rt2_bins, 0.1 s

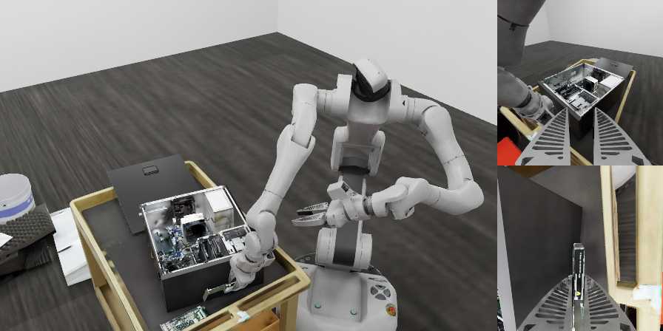R 491 -396 99, -21 -34 -92, 73 57 -38, 18. L 394 -188 374, -16 -85 -49, -98 19 0, 43. Base. Head -53 44. Camera 1517 -111 1347, -81 -18 -56, -22 98 0

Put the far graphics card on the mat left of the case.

0 128 128 125 128 128 128 255 128 128 128 128 128 128 160 128 128 128 128 128
